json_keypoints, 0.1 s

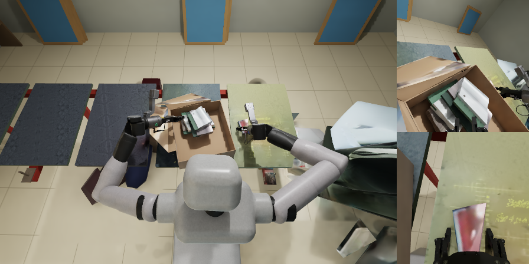R 506 -215 19, 54 6 -84, 10 -99 -1, 66. L 481 155 171, 49 -69 -54, -43 -73 53, 23. Camera -112 46 1099, 48 1 -88, 1 -100 -1
{"right": {"points": [442.0, -222.8, 120.4, 502.0, -172.4, 19.8, 510.7, -258.3, 19.0]}, "left": {"points": [422.1, 237.5, 235.7, 471.4, 139.4, 182.7, 490.1, 170.7, 159.7]}}

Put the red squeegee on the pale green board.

{"right": {"points": [442.0, -223.2, 120.8, 502.9, -170.5, 21.1, 511.9, -260.1, 19.9]}, "left": {"points": [426.2, 239.0, 241.5, 471.6, 145.4, 178.7, 491.5, 174.4, 161.9]}}
